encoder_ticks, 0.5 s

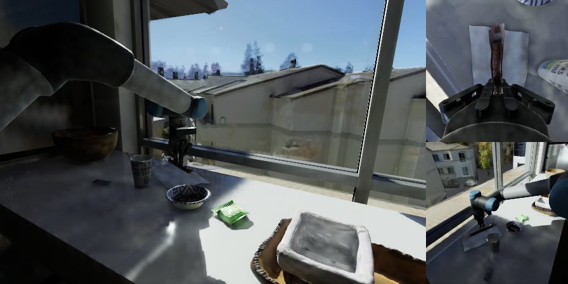R joints -178 -41 61 -110 -90 118, 783 160 69, 0 0 -100, -90 43 0, 12. Camera 14 -456 380, 85 49 -22, 50 -86 2
22,1581,2742,800,1023,3386,12

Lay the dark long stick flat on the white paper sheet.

22,1608,2764,750,1023,3392,45
